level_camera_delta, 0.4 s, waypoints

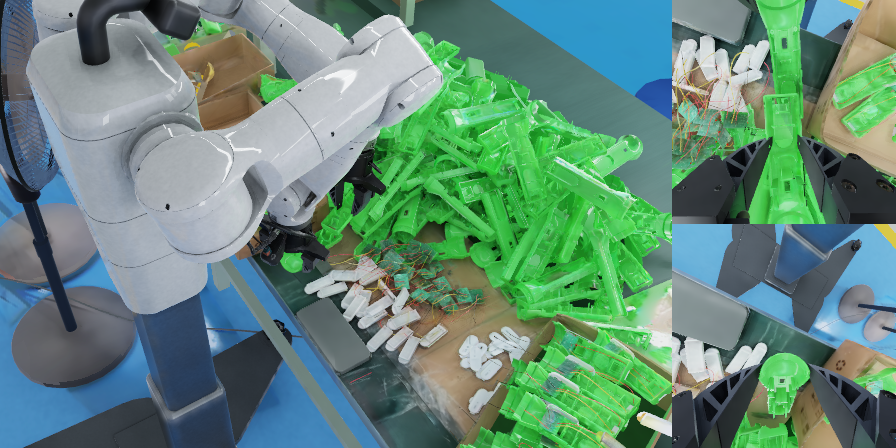R -78 1061 950, -4 98 20, -85 -13 51, 53. L 21 1052 1074, -10 99 -6, -77 -4 63, 41. Camera 1141, 0 71 70, 100 0 0

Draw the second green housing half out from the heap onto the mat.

R490498482500500500459 L500500500500500500490
